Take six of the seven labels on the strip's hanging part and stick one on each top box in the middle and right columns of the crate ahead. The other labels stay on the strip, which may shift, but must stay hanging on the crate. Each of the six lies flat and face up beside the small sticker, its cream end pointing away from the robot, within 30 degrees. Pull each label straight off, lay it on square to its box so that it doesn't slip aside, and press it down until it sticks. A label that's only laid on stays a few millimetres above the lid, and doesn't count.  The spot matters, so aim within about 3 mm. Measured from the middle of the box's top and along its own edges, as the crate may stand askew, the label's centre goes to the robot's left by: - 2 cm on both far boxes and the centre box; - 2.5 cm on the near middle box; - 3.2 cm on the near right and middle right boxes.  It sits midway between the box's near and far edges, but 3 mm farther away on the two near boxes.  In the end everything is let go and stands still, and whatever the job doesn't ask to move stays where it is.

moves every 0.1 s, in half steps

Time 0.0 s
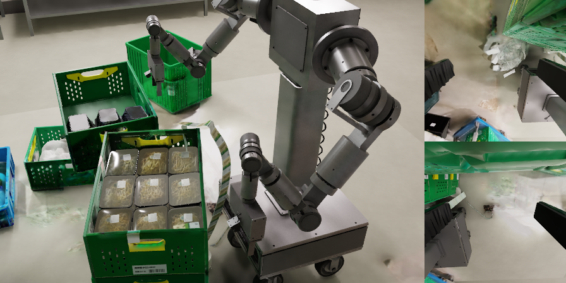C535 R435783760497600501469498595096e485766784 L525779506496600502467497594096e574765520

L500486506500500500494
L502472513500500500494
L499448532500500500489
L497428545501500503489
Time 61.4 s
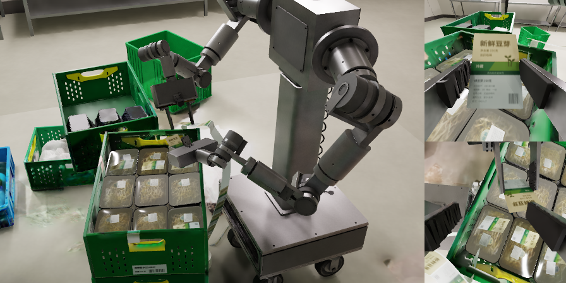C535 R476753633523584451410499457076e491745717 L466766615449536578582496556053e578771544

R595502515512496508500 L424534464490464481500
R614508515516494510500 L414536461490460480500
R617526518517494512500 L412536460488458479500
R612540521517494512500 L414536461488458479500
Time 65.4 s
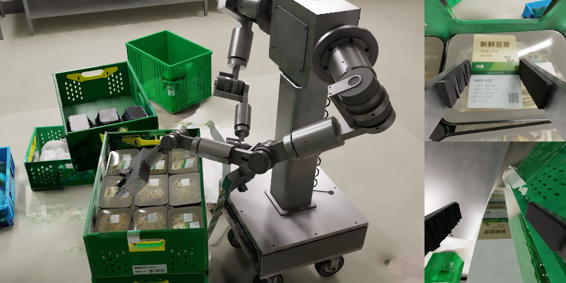C535 R525868666478595521425498434076e534762722 L413798588434575505501495600053e542744564

Le500500489
L500500500502500501515e500502487
L501500498499500502515
hold
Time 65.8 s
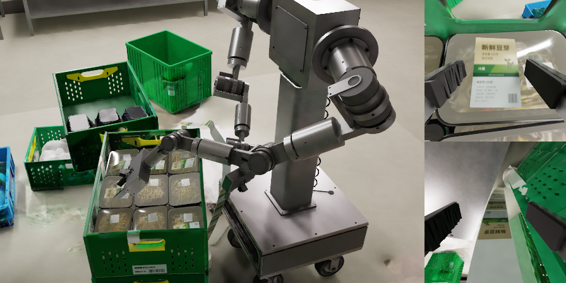C535 R525868666478595521425498434076e534762722 L413798588433574505501495600068e542744562

hold
L496492499
L492482499
L490478499
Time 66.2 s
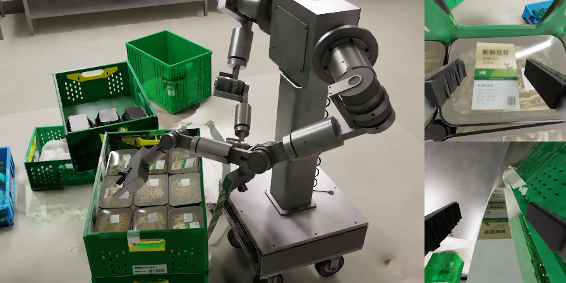C535 R525868666478595521425498434076e534762722 L412795588433574505501495600068e541743562

L490478499
L496488501e491492488
Le495496490
hold
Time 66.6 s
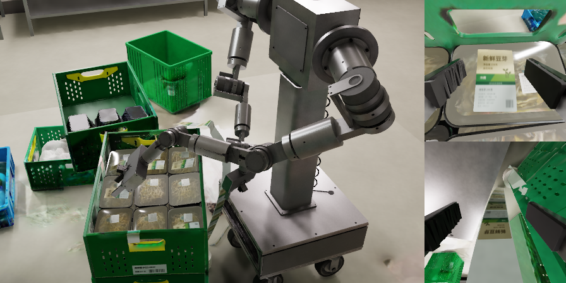C535 R525868666478595521425498434076e534761722 L411793588433574505501495600068e539741561

hold
hold
R490504509505500504500 L500500500500500500494
R480508520510500508500 L499500502500500500494
R465512532512500513500 L497500501500500500489
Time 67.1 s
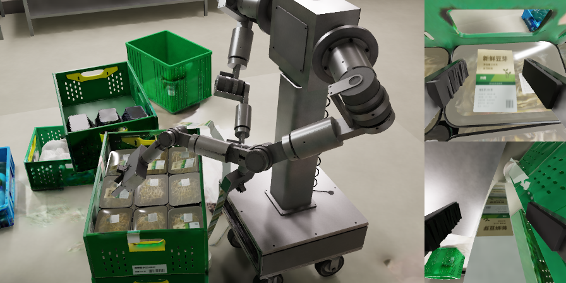C535 R522869669474593527425498434076e534760720 L411793588433574505501495600060e539741561

R455516543515500516500 L497500501500500500489
R466512535510500508494 L499508502500500500489
R480506520502500501494 L499516502500500500489
R489506513500500500489 L500522500500500500489
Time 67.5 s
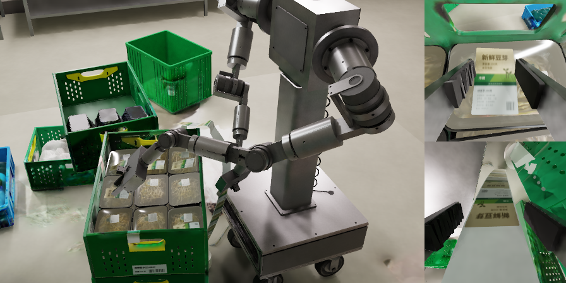C535 R516871676470590532425498433068e534759719 L410796588433574505501495600043e539741562

R497502503500500500489 L500524500500500500489
R500500500500500500489 L501522503501500498490
R500500500500500500489 L501520503501500498494
R500500500500500500489 L500510500e496498492
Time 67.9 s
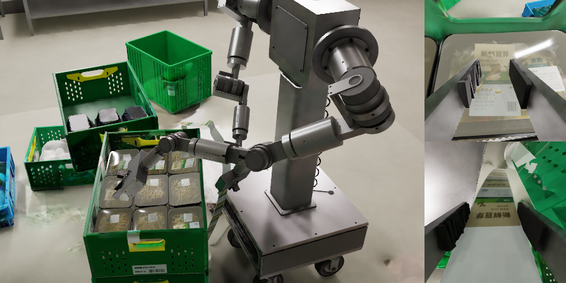C535 R515872676470590532425498433054e533760720 L410800589434575505502494600032e539741562

R500500500500500500490 Le497498490
R500500500500500500494
R500500500500500500494
R500500500500500500494
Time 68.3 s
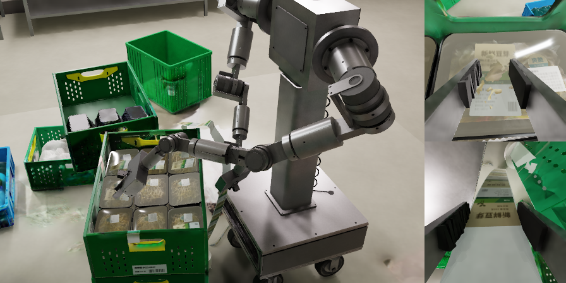C535 R515872676470590532425498433054e533760720 L411800589434575505501494600031e539741562

R500500500500500500504
hold
R502500494 L504486501
R507500487496500499500 L510472501
R508500484e506494494 L527444503499502502500
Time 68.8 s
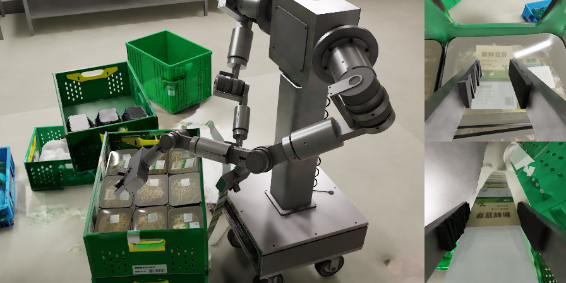C535 R516872675470590531426498433054e534759719 L412797589434575505501494600031e540742560

R507502481497500497500 L539418503501506503500
R506490470 L561424513502522505540
R503478467 L580434524504536508540
R506448460501500503500 L591450526503542510519
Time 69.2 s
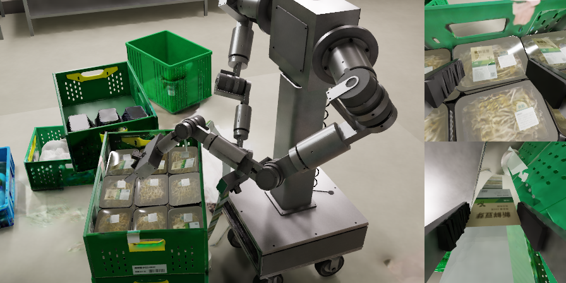C535 R518868668471591530425498433054e535755714 L428778593433571520522493597073e549752549

R508424458503500503500 L592458526502546511505
R515406465493502495500 L592462526503546510500
R521394469484504490500 L592460528503544510500
R519394481479506486500 L592458528503546510500
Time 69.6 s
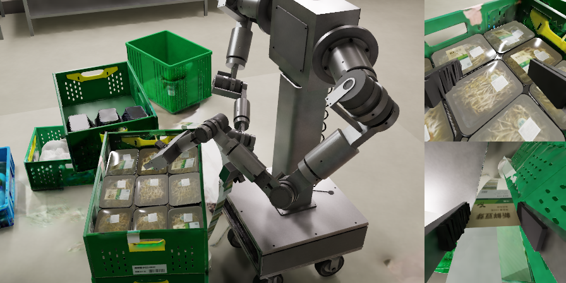C535 R521849661474593526424497435054e532759719 L446770599438566543552494585076e558759537

R523388478476506485500e491534550 L592460526503546510500
R524388479478506486500e499520534 L592460526503546510500
R527386478478506484500 L592460528503546510500
R523384476478504486500 L583462523503540510500
